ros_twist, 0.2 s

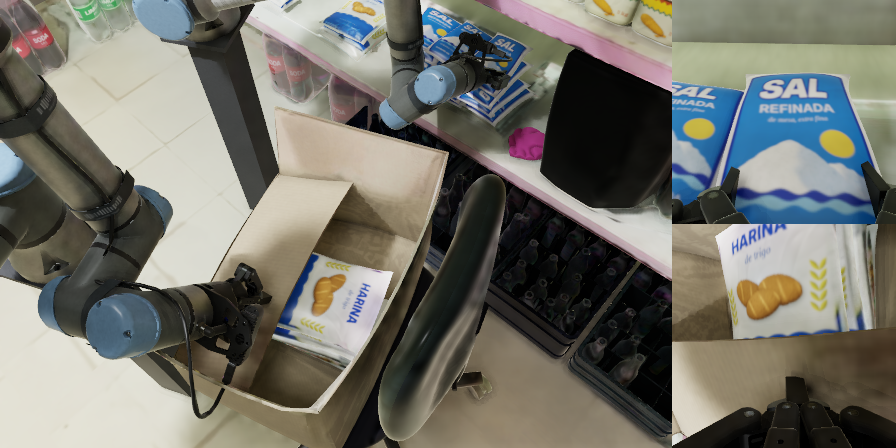R 386 -287 348, 20 58 -79, -14 -78 -61, 0. L 613 521 158, 28 81 -51, 94 -33 -1, 75. Camera 714 -615 1222, -25 48 -84, 94 33 -9

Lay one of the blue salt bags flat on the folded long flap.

right_twist: {linear: {x: 0.000, y: 0.000, z: 0.000}, angular: {x: 0.00, y: 0.00, z: 0.00}}
right_gripper: {position: 0.000}
left_twist: {linear: {x: -0.006, y: -0.022, z: 0.034}, angular: {x: 0.00, y: 0.01, z: -0.01}}
left_gripper: {position: 0.036}
